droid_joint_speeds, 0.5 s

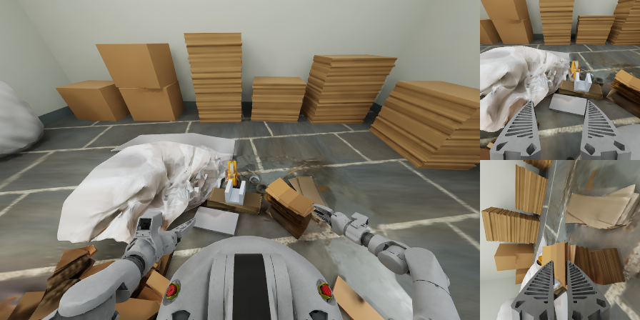R joints -55 -12 43 -71 55 -62 23, 503 -386 263, 83 35 -44, -35 -29 -89, 29. L joints 108 -1 -11 -161 -4 51 -7, 346 272 428, 79 0 -61, 0 -100 -1, 119. Base. Camera 45 25 976, 78 0 -63, 0 -100 0

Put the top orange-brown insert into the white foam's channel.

[0.00, 0.00, -0.02, 0.02, 0.01, 0.03, 0.00, 0.75, 0.00, 0.00, 0.00, 0.00, 0.00, 0.00, 0.00, 0.01, 0.000, 0.000, 0.000]
